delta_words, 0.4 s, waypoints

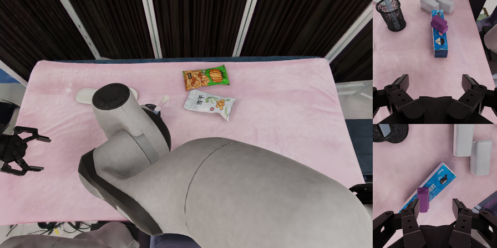R -185 675 158, -11 99 -12, 71 -1 -70, 52. L -481 681 166, 64 77 -2, -2 -1 -100, 85. Camera 853, -3 93 36, 100 3 0

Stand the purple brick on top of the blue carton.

done
